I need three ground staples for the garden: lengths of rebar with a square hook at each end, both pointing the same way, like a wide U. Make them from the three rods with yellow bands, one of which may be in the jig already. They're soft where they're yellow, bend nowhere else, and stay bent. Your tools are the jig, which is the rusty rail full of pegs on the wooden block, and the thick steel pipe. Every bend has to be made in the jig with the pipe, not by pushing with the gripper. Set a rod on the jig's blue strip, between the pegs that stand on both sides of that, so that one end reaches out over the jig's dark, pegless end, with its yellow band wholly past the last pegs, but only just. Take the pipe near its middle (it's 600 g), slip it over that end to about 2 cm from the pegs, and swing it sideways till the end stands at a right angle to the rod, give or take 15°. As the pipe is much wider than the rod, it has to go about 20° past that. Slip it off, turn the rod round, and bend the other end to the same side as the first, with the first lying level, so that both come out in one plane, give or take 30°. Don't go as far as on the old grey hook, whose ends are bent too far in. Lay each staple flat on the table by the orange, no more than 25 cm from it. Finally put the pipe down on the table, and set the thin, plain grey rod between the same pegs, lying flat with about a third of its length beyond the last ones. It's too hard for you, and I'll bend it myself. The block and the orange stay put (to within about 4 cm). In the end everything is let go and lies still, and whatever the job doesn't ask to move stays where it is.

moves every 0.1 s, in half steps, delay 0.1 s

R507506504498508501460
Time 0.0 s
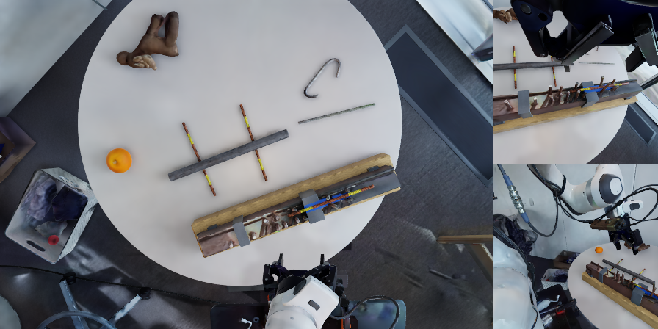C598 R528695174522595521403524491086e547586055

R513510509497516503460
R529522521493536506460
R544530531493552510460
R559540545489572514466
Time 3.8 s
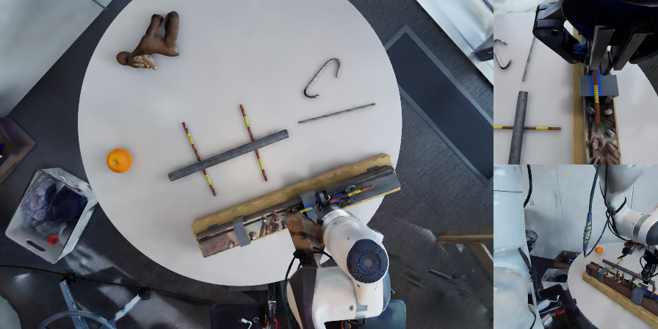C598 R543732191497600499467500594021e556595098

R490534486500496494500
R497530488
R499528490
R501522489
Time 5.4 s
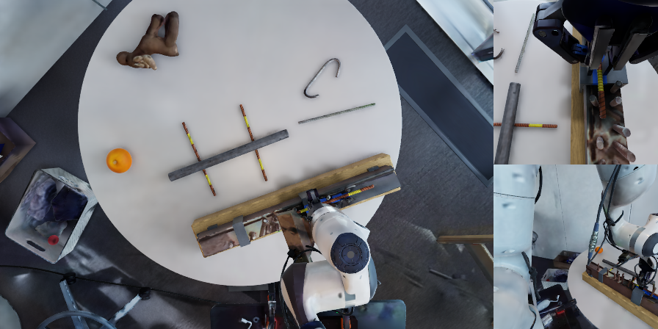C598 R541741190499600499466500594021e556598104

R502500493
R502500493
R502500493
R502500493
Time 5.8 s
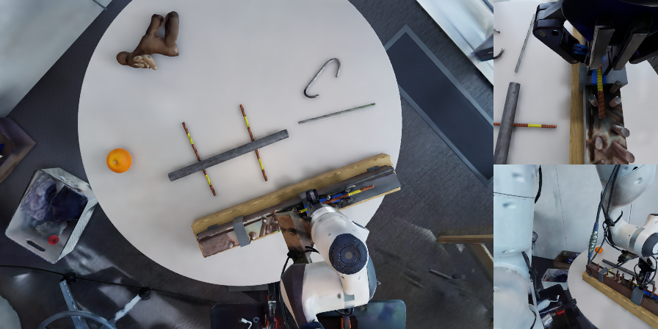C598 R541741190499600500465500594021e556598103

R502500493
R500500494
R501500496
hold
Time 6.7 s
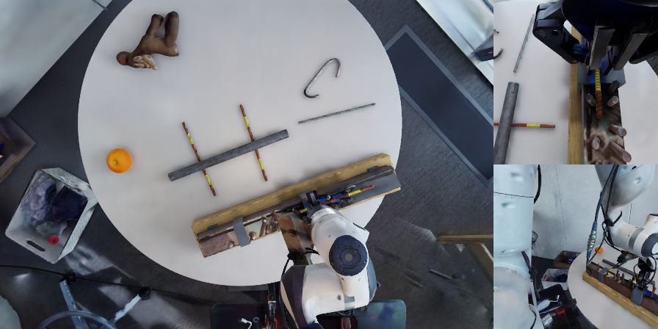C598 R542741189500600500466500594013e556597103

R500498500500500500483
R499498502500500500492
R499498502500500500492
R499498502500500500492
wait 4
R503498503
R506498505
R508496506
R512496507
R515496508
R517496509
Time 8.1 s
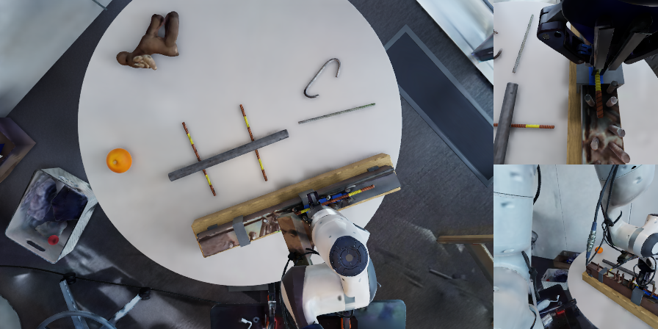C598 R542741189500600500466500594008e556597103

R515496508
R510496507
R509496508
R509496508
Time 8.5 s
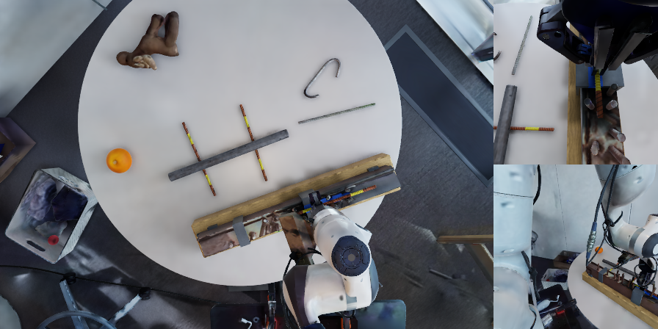C598 R543741190500600500467500594008e556597103

R509496508
R507496508
R506496507
R504498507
R501498504
hold
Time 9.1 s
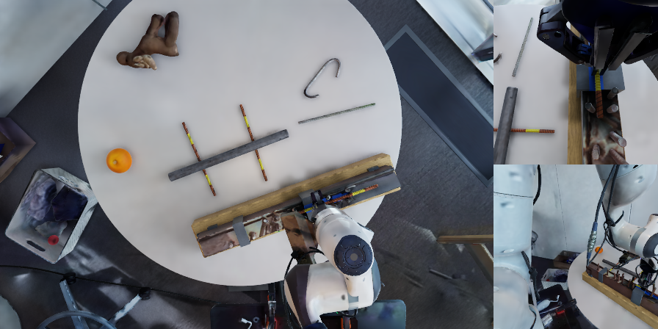C598 R544740190500600500466500594008e556597103

hold
R496502501
R496502499
R496502501
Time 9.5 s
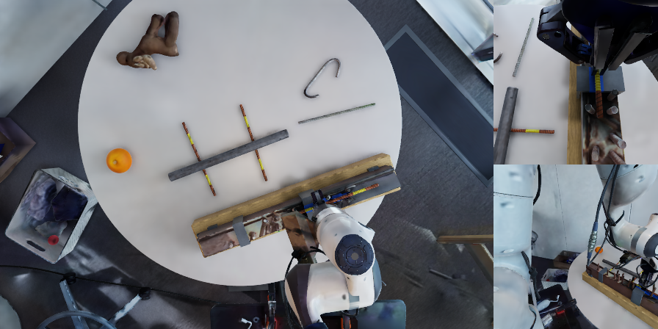C598 R544740190500600500466500594008e556597103

R496502501
hold
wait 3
R500502500500500500516
R500502500500500500516
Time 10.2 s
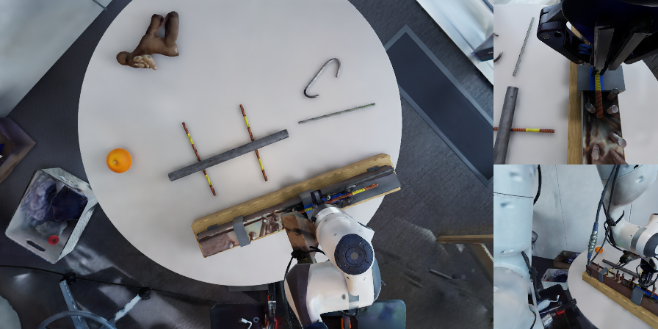C598 R544740190500600500466500594014e556597103

R500500500500500500516
R500500500500500500506
hold
hold
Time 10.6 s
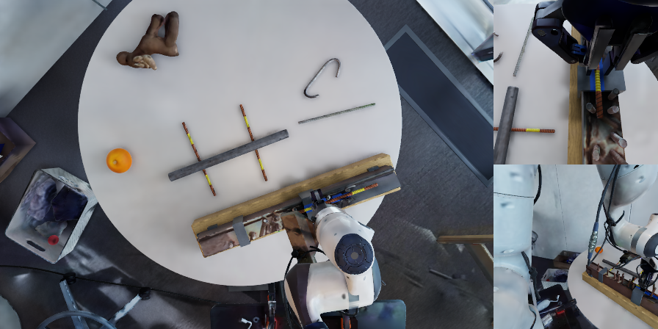C598 R544740191500600499466500594025e556597103

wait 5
R499484498
R499466498
R478438511503500495500
R456412521504500491500
R423402535508500485500
R398404544508502479500
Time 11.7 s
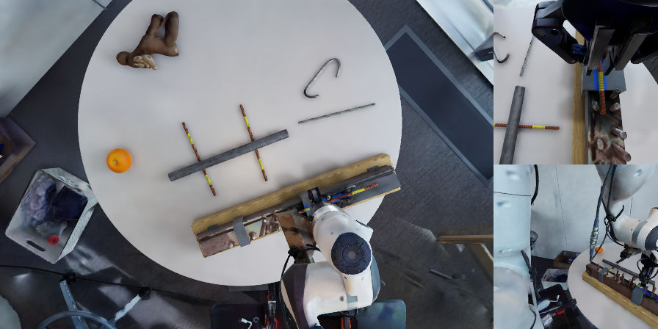C598 R539732194501600500464500593025e554596101

R382444551511502474500
R378482559511504472500
R395536556511504474500
R413578557510504476500
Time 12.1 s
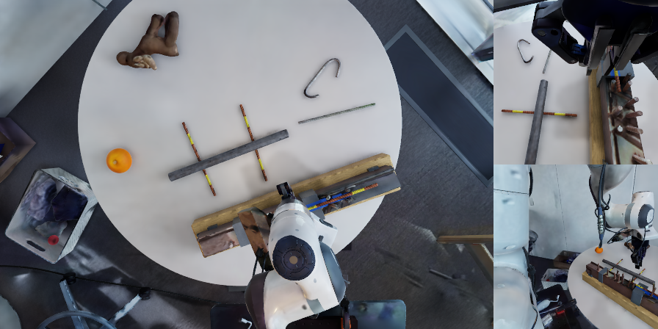C598 R518726201515599506463500593025e547599104

R436596552508504479500
R452594550507504481500
R465572544508504483500
R474548539509504487500
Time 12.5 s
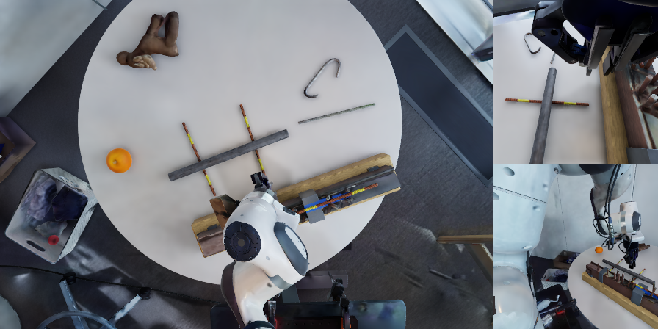C598 R511738205521598506463502593025e542605112

R484524530507504490500
R492508521506504492500
R498500515507502494500
R501498512507502494500
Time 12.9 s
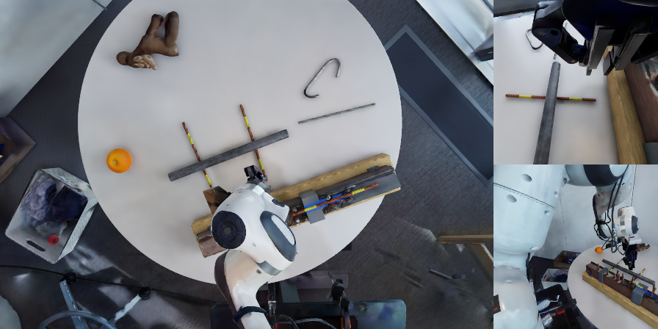C598 R509741207523597507464502593025e540609116

R503498510507502494500
R500500508507502494500
R497500505505500496500
R497500503
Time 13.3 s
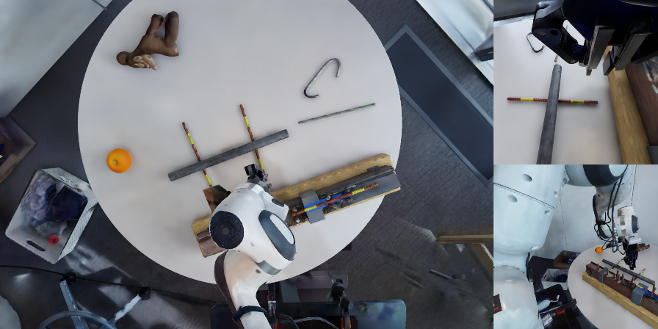C598 R509741208525596509465501594025e539609116

hold
hold
hold
hold
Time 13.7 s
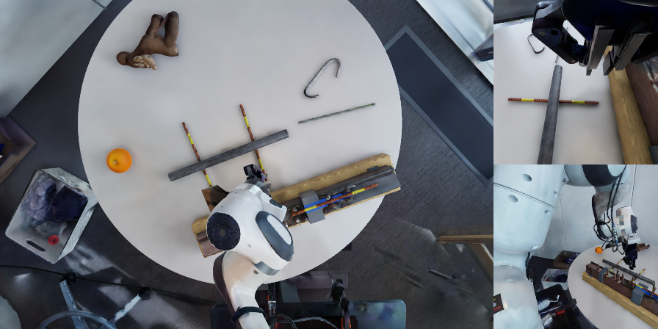C598 R509741208526596509465500594025e539609116

hold
hold
R484512509500500500522
R469524515500500500522
R450540527500500500518
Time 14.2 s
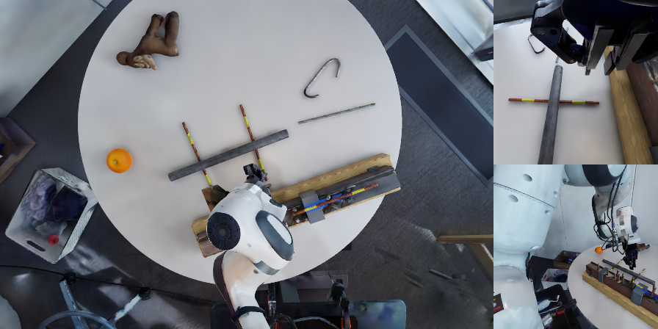C598 R508741209526596510465500594037e538611117

R435552536500500500509
R432556539
R433560543
R434560544
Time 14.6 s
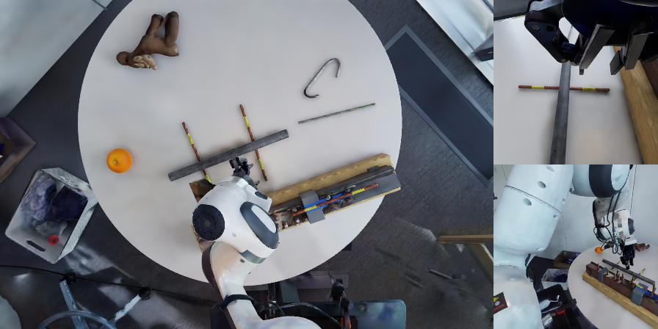C598 R498748213524596511464499593047e533618122

R434558546
R434560546
R440560543
R447556539
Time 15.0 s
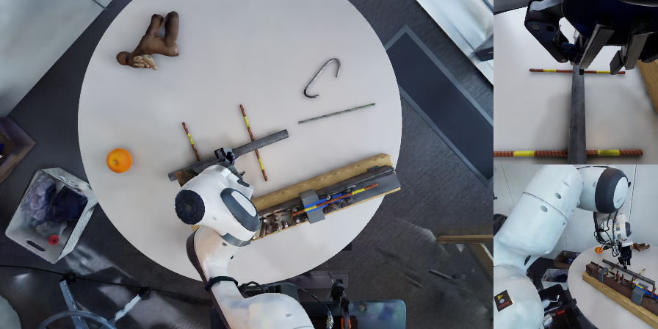C598 R487758219524596511464499593047e527630128

R463540530
R479538521
R491534513
R498534509
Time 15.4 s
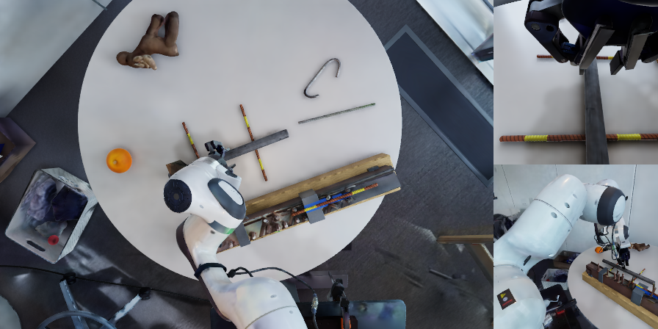C598 R483764222525596511464499593047e524638131

R499528504
R499522502
R499520502
R498518501
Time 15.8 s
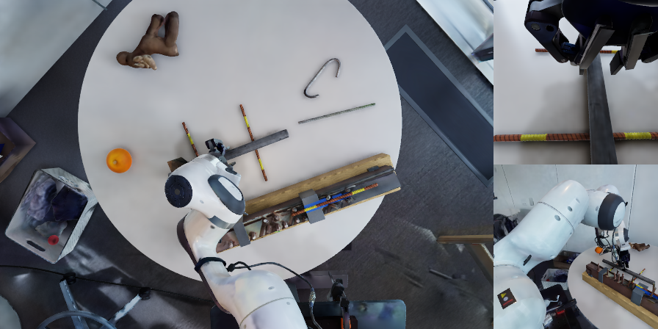C598 R483768223525596510464499593047e523641132

R500518500
R500520500
R499516502
R499510502
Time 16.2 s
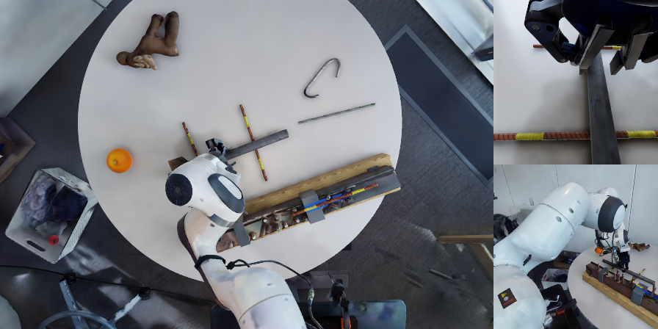C598 R483770222525596510464500593047e523643132

R499506502
hold
hold
hold
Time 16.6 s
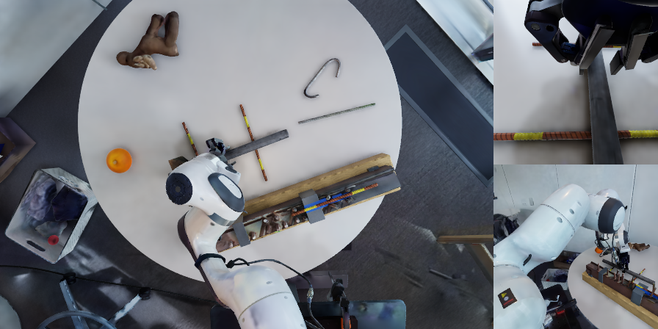C598 R483771223526596510464500593047e523644132

hold
hold
hold
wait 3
R499498498498500501460
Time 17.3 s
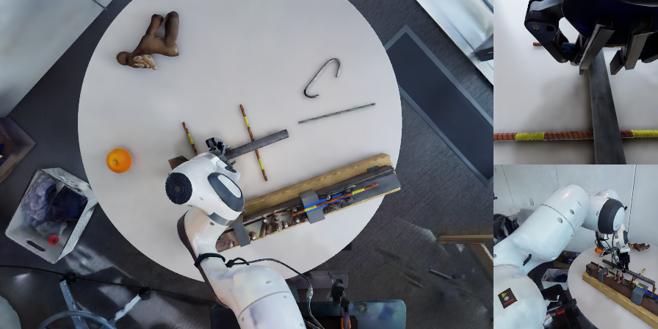C598 R483771223526596510465500594047e522644132

R499498498498500501460
R499500498498500501460
R499500498498500501468
R499500498498500501473
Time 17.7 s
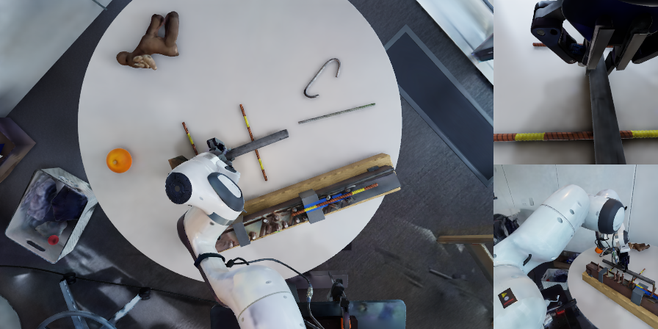C598 R483771223526596510465500594027e522644132

R499500498498500501473
R499500498498500501473
hold
hold
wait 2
